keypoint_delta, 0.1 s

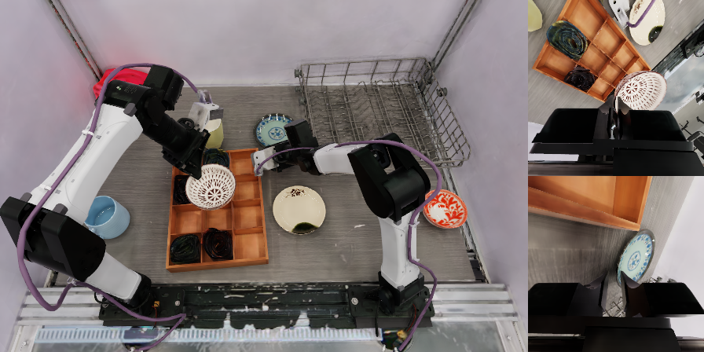R 44 834 569, -50 70 51, -21 -67 71, 22. L -166 629 373, 45 89 7, 69 -29 -66, 4. Camera 855, -1 87 50, 100 2 0

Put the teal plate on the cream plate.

R501500502501502499499495505 L500500500497501503503499497
